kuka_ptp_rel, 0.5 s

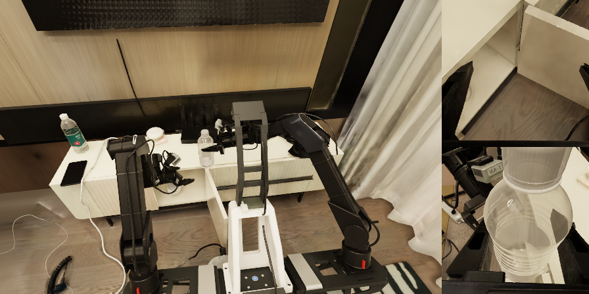R joints 44 117 -98 -10 30 -33, 402 120 478, 14 96 -26, 99 -14 0, 49. L joints -5 102 -29 -55 -38 34, 380 221 332, 53 -67 -52, -76 -65 4, 100. Camera -294 131 1066, 75 -8 -65, -11 -99 0

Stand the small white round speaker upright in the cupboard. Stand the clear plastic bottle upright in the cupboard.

R: GRIP(43.0)
L: PTP_REL {A1 -1.21, A2 -8.81, A3 -13.56, A4 24.24, A5 -15.86, A6 9.35}
L: GRIP(101.0)
